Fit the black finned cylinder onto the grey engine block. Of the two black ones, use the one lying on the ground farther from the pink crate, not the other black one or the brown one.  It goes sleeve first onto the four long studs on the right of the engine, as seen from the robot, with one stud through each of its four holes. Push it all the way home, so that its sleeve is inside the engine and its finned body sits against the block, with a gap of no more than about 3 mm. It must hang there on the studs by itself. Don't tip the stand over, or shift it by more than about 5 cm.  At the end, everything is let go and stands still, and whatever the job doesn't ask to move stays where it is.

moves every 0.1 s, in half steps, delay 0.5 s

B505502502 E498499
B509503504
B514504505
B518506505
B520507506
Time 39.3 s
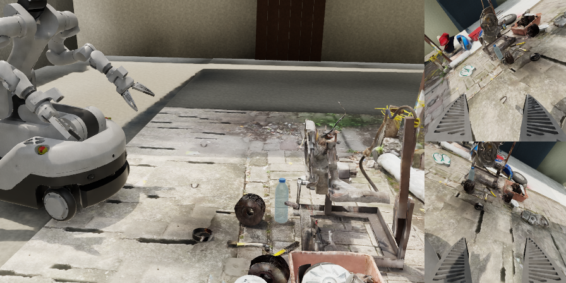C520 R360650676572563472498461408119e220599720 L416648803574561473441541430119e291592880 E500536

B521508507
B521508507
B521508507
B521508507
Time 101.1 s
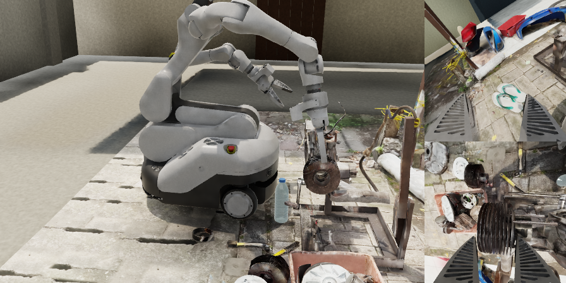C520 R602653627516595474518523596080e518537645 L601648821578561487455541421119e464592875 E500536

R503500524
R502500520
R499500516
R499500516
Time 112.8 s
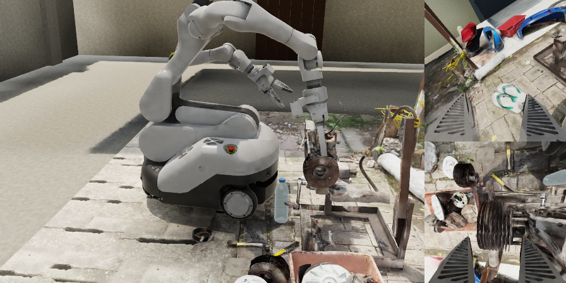C520 R605651640518596479518518597103e519536645 L601648821578561487455541421119e464592875 E500536

R479506468508498500500
R477510466508500500500
R477512466508500500500
R475514466509500502500
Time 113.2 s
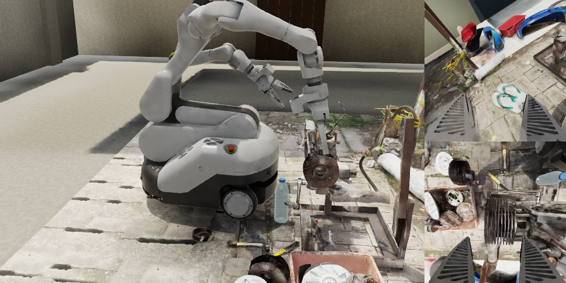C520 R604647636521597489516508598103e515536644 L601648821578561487455541421119e464592875 E500536

R471516467509500502500
R470518472505500503500
R472518471507500503500
R473518469509498502500
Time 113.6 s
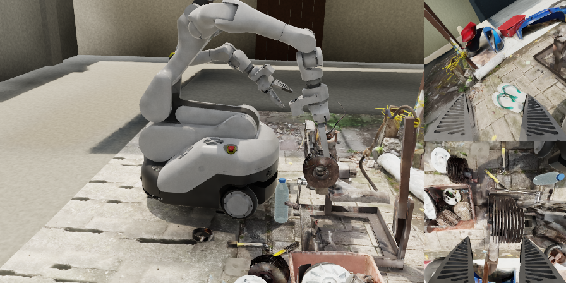C520 R604646630524597496515501599103e512538643 L601648821578561487455541421119e464592875 E500536

R474520463507500503500
R477518466507500503500
R475518466507498503500
R475518470505500503500
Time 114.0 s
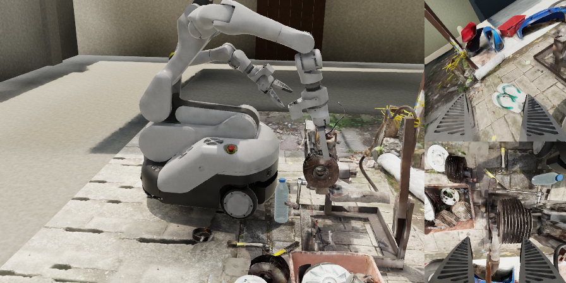C520 R602646626526597502514495599103e511539642 L601648821578561487455541421119e464592875 E500536

R478524474505500503500
R478530474504498501500
R477534470505500503500
R478534472505500503500
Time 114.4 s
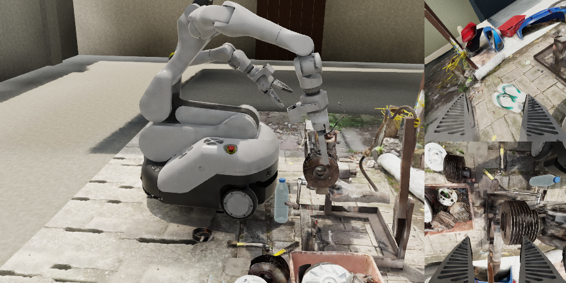C520 R600647620527596508512488599103e511540643 L601648821578561487455541421119e464592875 E500536

R479540478
R483542487
R487542495
R489542498
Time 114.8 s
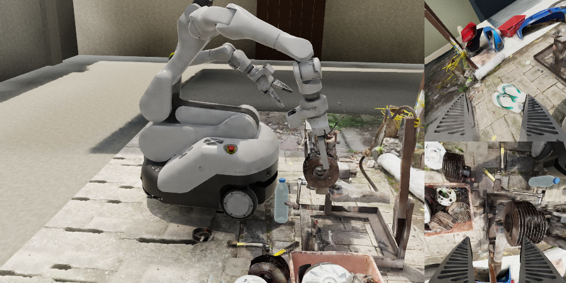C520 R600649616528595513511484598103e513542643 L601648821578561487455541421119e464592875 E500536

R487538499
R489536498
R492536500
R490540500
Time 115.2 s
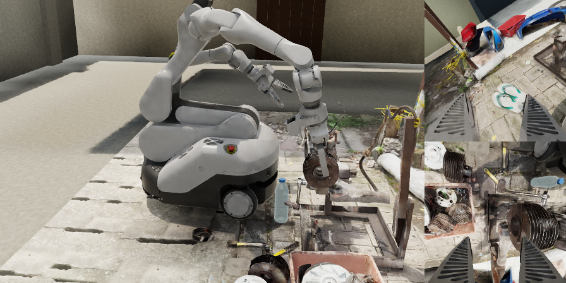C520 R599655613528595514511483598103e515546644 L601648821578561487455541421119e464592875 E500536

R490542500
R487536499
R487534499
R490534500
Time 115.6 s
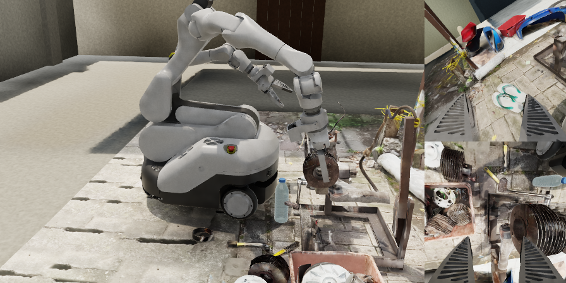C520 R600660612528595514511483598103e517549644 L601648821578561487455541421119e464592875 E500536

R490536500
R488534500e508530507
R488532500
R472534494501502506500
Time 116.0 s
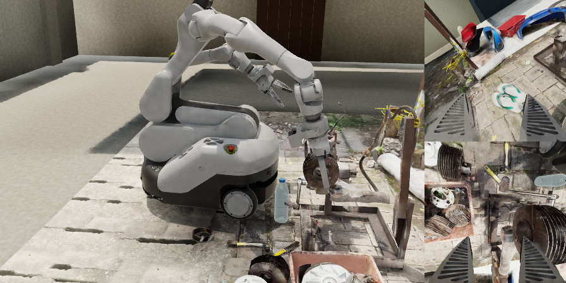C520 R601665612528595514511483598103e520552645 L601648821578561487455541421119e464592875 E500536

R476528495
R485524497
R488524500
R488522500
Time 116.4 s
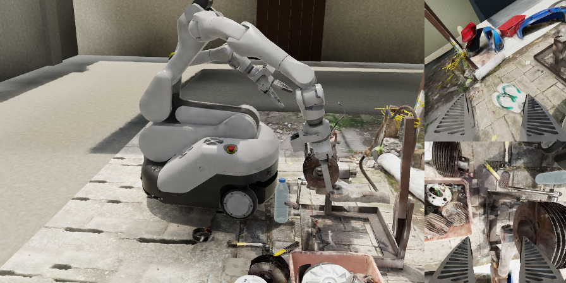C520 R603669613529595514510482598103e521556646 L601648821578561487455541421119e464592875 E500536

R488522500
R487520499
R487518499
R487518499
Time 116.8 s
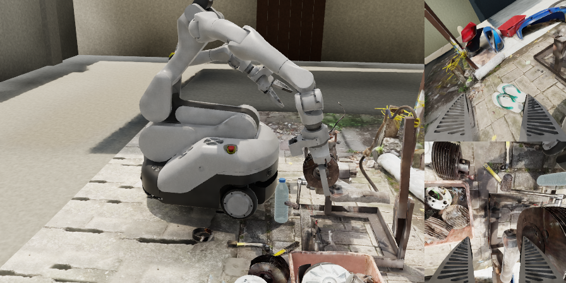C520 R602673613528595514511482598103e522559647 L601648821578561487455541421119e464592875 E500536

R490518500
R488518500
R488516500
R487516499
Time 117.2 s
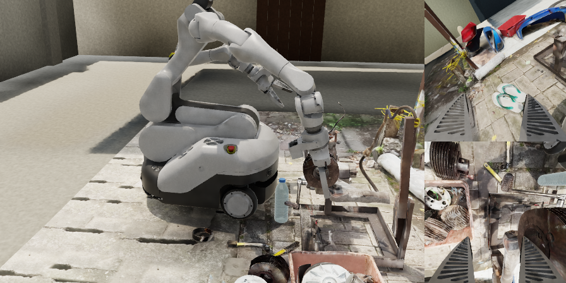C520 R602675613528595514511482598103e523561648 L601648821578561487455541421119e464592875 E500536

R489516498
R488518500
R488518500
R487518499
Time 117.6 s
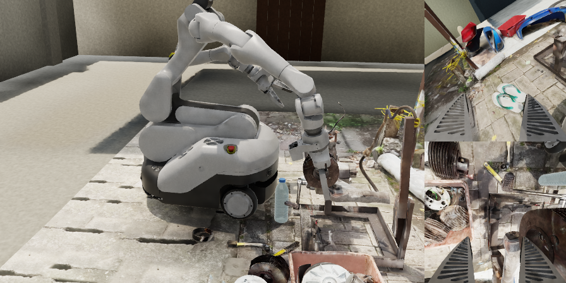C520 R602677613528595514511482598103e524563649 L601648821578561487455541421119e464592875 E500536

R487514499
R487512499
R488508500
R488508500
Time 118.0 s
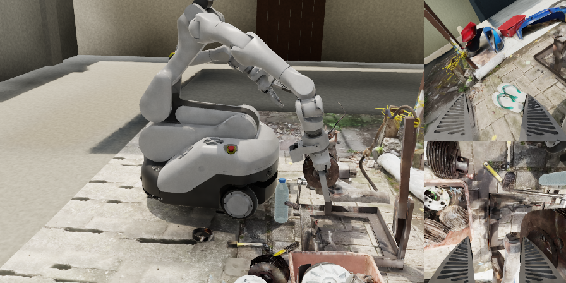C520 R602679613528595514511482598103e525564649 L601648821578561487455541421119e464592875 E500536

R489506498
R489504496
R490506500
R490506500
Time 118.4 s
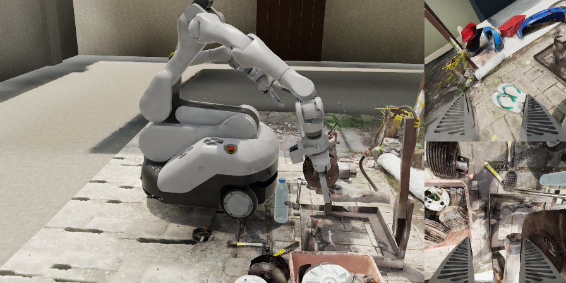C520 R602680613528595514511482598103e525566650 L601648821578561487455541421119e464592875 E500536

R493504497
R496502499
hold
hold
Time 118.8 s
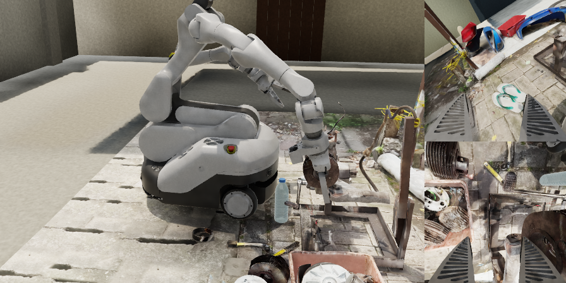C520 R602680613527595515511482598103e525566650 L601648821578561487455541421119e464592875 E500536

hold
hold
R500500502
R501500504
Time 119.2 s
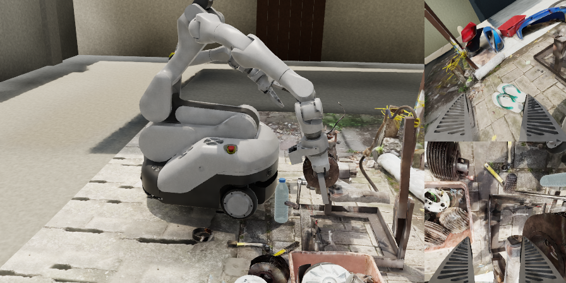C520 R601681613527595514511482598103e525566650 L601648821578561487455541421119e464592875 E500536

R501498506
R503496505
R503496505
R503496505
R504494507
R504494509
R504494511
R505494513
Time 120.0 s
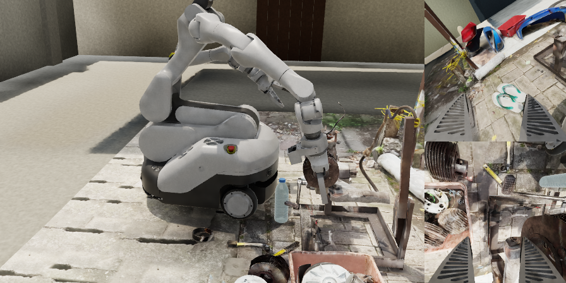C520 R601681614526595514511482598103e524565649 L601648821578561487455541421119e464592875 E500536

R507494515
R508492517
R508492519
R508492521
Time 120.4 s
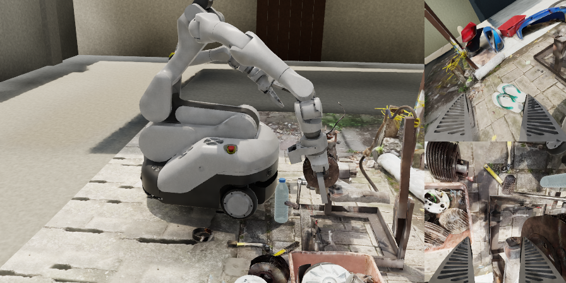C520 R601681614526596513511483598103e523564649 L601648821578561487455541421119e464592875 E500536

R508492521
R509492523
R509492523
R509492523
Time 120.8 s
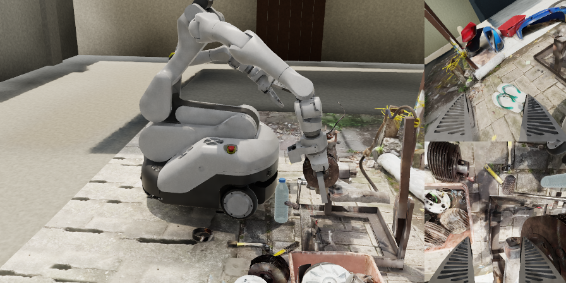C520 R601681614526596512512484598103e523563648 L601648821578561487455541421119e464592875 E500536

R509492525
R511492524
R511492524
R511492524
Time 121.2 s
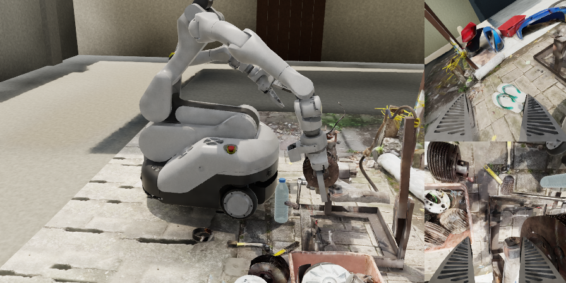C520 R601680615526596512512484598103e522562648 L601648821578561487455541421119e464592875 E500536

R512492526
R512492526
R512492526
R512490528506498499500
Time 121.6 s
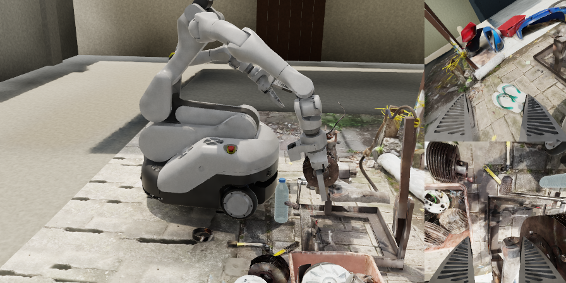C520 R601680616526596512512485598103e522561647 L601648821578561487455541421119e464592875 E500536

R512490526
R512490526
R512492526
R511492524
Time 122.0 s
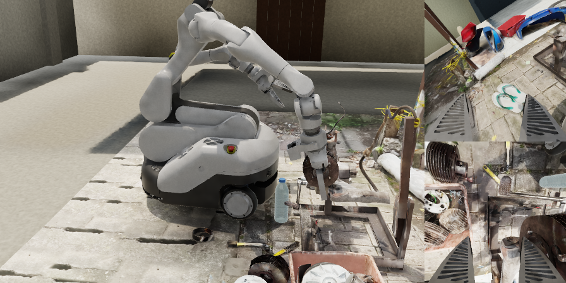C520 R601679617526596512512485598103e521560647 L601648821578561487455541421119e464592875 E500536

R511492524
R512490526
R512490526
R512490526
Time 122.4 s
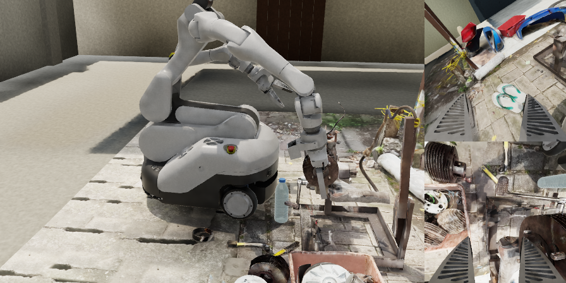C520 R601679618525596512512484598102e521559647 L601648821578561487455541421119e464592875 E500536

R512490526
R512490526
R512490526505500497500
R512490526
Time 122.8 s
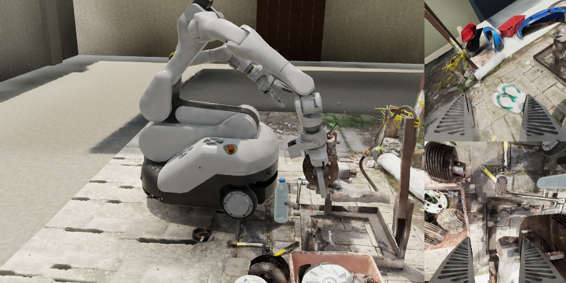C520 R601678619525596512511484598102e521558646 L601648821578561487454541421119e464592875 E500536

R514490526
R514490528
R514490526
R514490530505500497500
